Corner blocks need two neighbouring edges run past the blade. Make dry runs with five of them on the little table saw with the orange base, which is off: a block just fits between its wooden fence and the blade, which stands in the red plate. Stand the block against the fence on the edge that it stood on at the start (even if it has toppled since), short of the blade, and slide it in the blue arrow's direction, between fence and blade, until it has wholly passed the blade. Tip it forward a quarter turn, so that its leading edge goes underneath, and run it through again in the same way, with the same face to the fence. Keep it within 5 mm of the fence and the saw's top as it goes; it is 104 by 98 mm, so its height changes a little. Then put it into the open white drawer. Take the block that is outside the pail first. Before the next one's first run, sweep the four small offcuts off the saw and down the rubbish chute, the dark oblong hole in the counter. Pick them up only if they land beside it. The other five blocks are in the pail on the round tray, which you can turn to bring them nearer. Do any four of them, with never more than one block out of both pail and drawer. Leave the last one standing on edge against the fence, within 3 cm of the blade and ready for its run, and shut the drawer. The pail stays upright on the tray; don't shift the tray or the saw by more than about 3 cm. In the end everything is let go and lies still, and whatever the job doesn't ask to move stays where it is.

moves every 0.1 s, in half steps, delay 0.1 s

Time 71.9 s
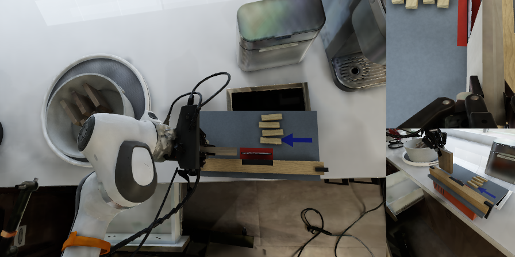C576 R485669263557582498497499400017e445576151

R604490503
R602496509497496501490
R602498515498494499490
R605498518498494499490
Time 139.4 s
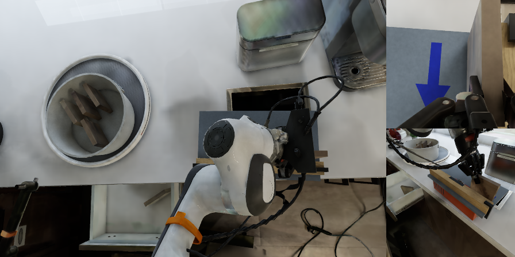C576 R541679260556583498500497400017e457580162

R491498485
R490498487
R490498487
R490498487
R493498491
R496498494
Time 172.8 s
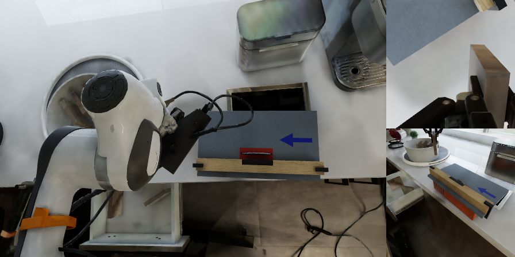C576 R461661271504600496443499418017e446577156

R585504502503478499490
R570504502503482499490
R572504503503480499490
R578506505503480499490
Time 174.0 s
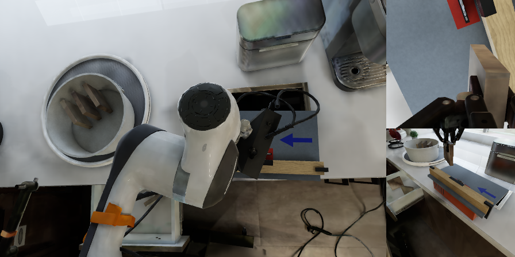C576 R494663266505600498459500409017e451578157

R594504523500478500490
R576504524502482501490
R579506523502482501490
R581506524501480503490
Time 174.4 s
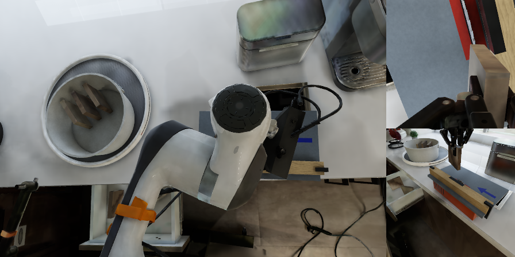C576 R507664265506600498467500406017e453579160

R592506524501478503490
R576506526501482503490
R580508526501482503490
R582508527501480503490
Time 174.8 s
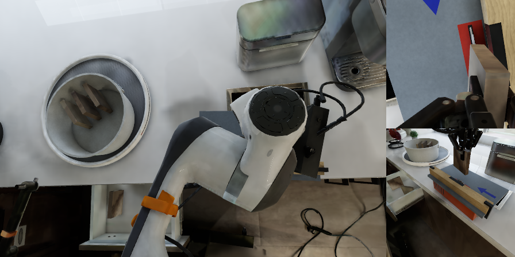C576 R518664265506600498473500404017e456580163

R593508527502480501490
R576506526502482501490
R580508526501482503490
R585508525501480503490
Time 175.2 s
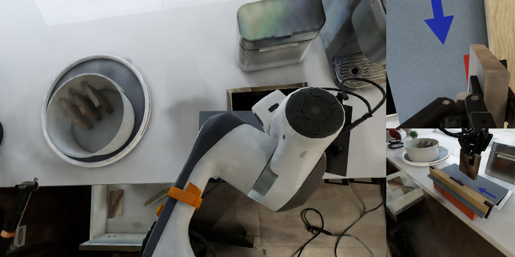C576 R529665264506600498479500402017e459582167

R596508524501480503490
R579508523501482503490
R580512521499482502490
R582516522499480504490
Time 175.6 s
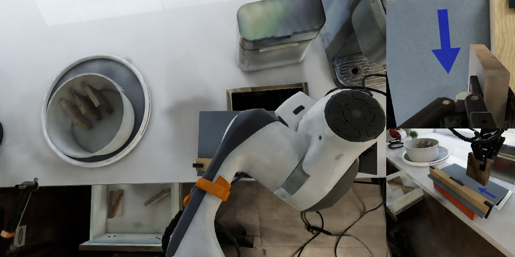C576 R543666264507600499486500401017e463585172

R571516522499482504490
R563528519499484504490
R552540516498486506490
R533552513496488505490
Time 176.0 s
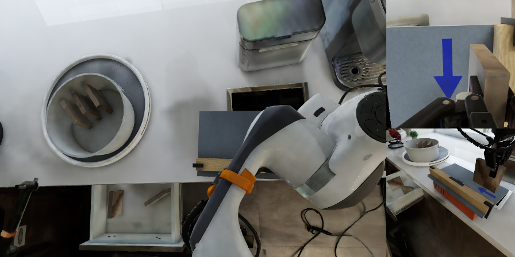C576 R551668263507600500492500400017e466588175

R523556513497490503490
R514550514499492504490
R510538508501492503490
R506530500503494503490
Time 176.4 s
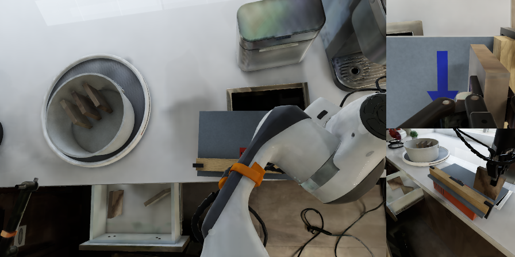C576 R554676263506600497494497400017e469590178

R502522494503494503490
R501520492503494503490
R496516490504494501490
R494512489504494501490
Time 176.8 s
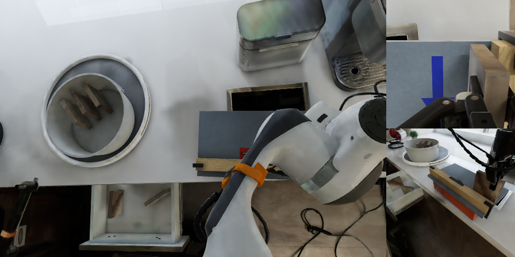C576 R555679261506600496493497400017e469590178

R490508487504494501490
R490506487504492501490
R492504493504492501490
R494502498502492501490
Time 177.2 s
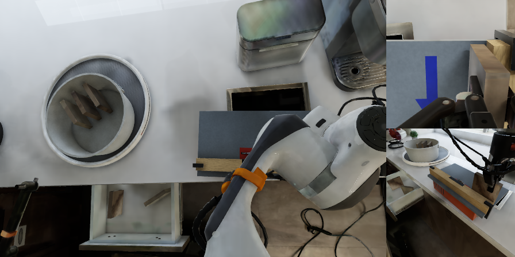C576 R554680259506600497493497400017e468590177

R496502500502494501490
R497502501502494501490
R497502503502494501490
R497502503502494501490
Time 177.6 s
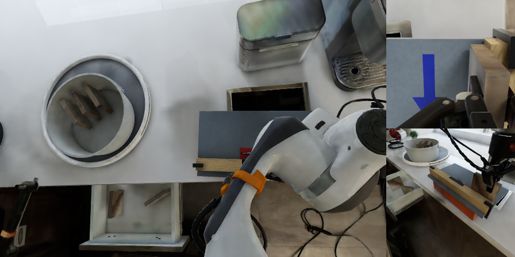C576 R554680259505600497494497400017e468589176

hold
R497500503
R497500503
hold
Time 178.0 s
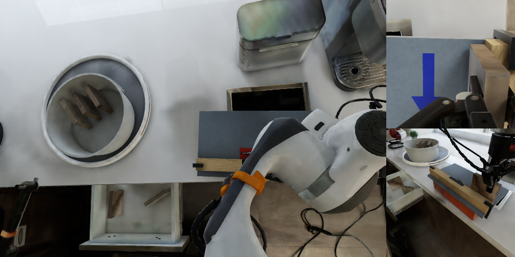C576 R554680258506600498496498400017e468589176

hold
hold
hold
hold
R496502500
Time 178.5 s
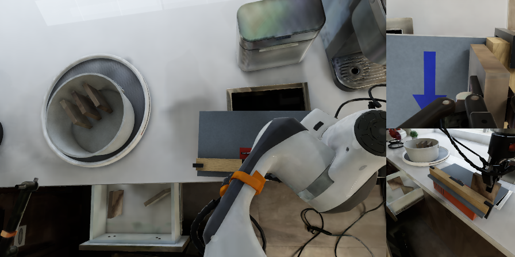C576 R553680259505600498497498400017e468589176

R489502500
R483504500501500503490
R479504498
R477504497
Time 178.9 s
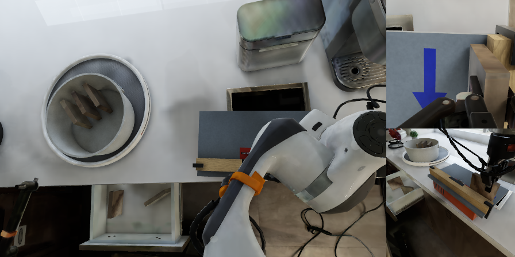C576 R552680259504600498497498400017e468588175

R482502497
R488500497
R492500499
R496500499
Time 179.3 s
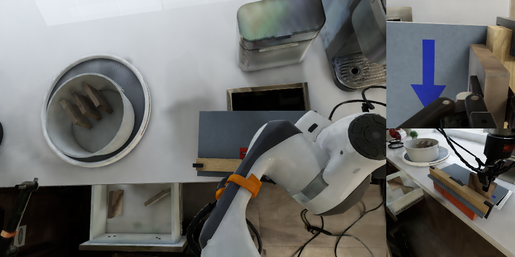C576 R550681258504600499497499400017e467588174

hold
R493500501500504500490
R487500501
R488500502
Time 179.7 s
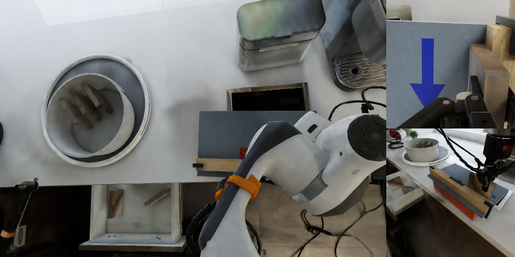C576 R549681258504600499498499400017e467587174

R491498501
R496498500
hold
R494500500
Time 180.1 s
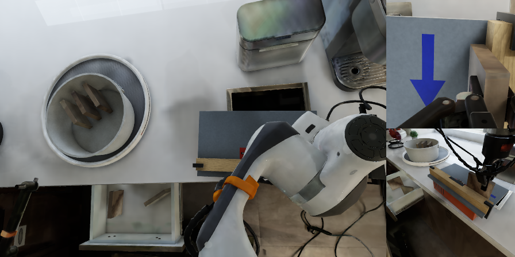C576 R549681258503600499498499400017e466587173

R489500500
R489500500
R493500501
R496498500
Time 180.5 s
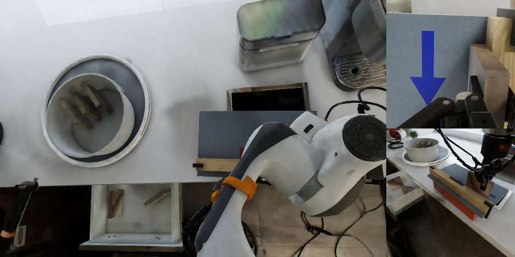C576 R547681258503600499497499400017e466587173

hold
R494498500
R489500500
R483500500
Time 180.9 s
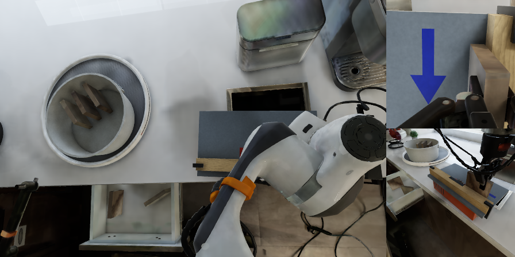C576 R546681259503600499496499400017e466586173

R478500500
R474498500
R470498499
R468498498
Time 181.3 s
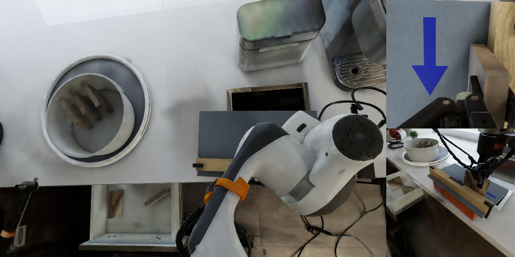C576 R543681259502600500496500400017e464585172

R468498498
R468498498
R468498498
R467498497
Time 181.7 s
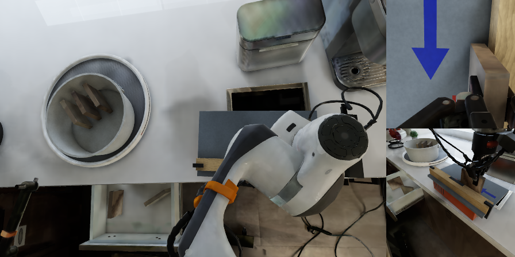C576 R537681260502600500496500400017e462584170

R467498497
R464496498
R464496498
R464496498
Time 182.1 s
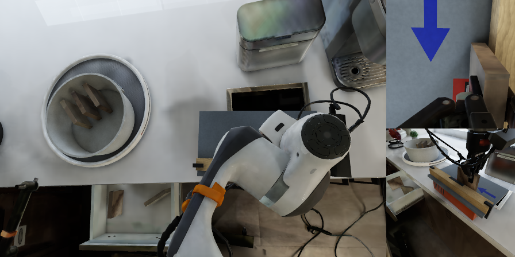C576 R532681260502600500496500400017e461583168

R464498498
R464498498
R464498498
R464496498
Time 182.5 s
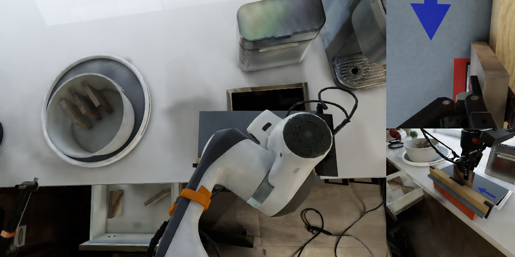C576 R525681260502600499496499400017e459581165

R464496498
R464496498
R464496498
R464498498
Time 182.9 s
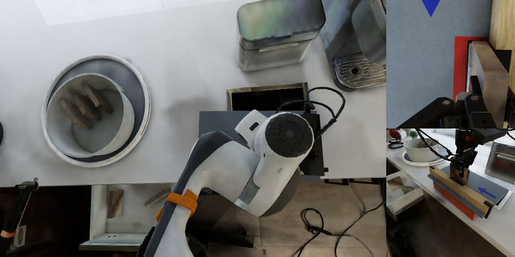C576 R518681261502600499496499400017e457580163

R467498497
R467498497
R467498497
R466496499
